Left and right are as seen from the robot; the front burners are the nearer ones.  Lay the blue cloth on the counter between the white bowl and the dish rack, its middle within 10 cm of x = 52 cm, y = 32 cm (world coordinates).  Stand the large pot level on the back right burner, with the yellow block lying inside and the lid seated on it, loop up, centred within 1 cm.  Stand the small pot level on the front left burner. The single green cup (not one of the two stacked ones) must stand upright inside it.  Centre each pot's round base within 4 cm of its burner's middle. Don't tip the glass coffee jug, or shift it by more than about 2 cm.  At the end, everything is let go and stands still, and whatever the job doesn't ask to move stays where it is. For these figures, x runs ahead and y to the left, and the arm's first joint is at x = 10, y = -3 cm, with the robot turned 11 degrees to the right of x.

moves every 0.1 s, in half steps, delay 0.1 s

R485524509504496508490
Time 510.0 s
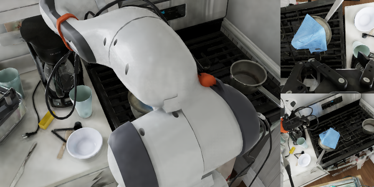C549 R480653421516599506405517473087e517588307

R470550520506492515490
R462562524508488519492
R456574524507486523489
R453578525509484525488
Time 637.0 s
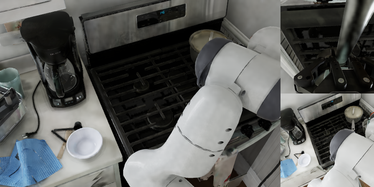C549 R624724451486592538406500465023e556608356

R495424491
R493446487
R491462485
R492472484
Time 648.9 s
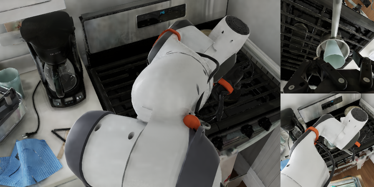C549 R540688415477595520434500425070e502591300

hold
hold
hold
hold
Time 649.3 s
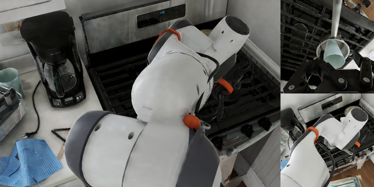C549 R540688415477595520434500425070e502591300

hold
hold
hold
hold
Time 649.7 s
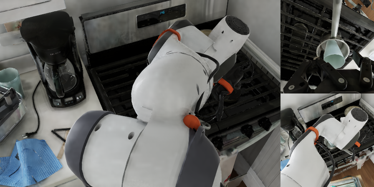C549 R540688415477595520434500425070e502591300

hold
hold
hold
hold
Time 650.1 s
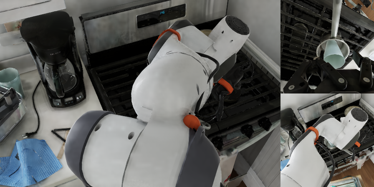C549 R540688415477595520434500425070e502591300

done
